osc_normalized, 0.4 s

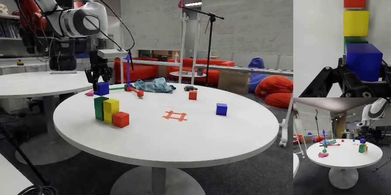R 537 39 142, 1 0 -100, -100 1 -1, 50. Camera 26 -580 333, 78 56 -28, 59 -81 1

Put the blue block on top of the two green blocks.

[0.024, 0.013, -0.092, 0.000, 0.000, 0.000, 0.77]
